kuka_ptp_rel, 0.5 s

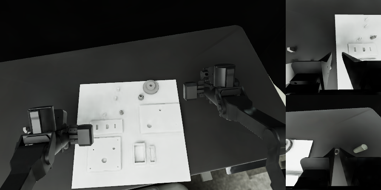R joints -6 113 65 3 1 0, 500 -304 50, 70 -8 -71, -11 -99 0, 9. L joints -6 100 61 -19 3 3, 418 196 69, 52 -11 -85, -17 -98 2, 29. Camera 154 7 758, 44 -10 -89, -21 -98 0

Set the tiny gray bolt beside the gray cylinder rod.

R: PTP_REL {A1 -0.75, A2 2.74, A3 -0.85, A4 3.60, A5 -0.10, A6 -0.21}
R: GRIP(1.7)
L: PTP_REL {A1 -14.94, A2 8.68, A3 6.61, A4 7.62, A5 -1.91, A6 -2.10}
L: GRIP(28.5)
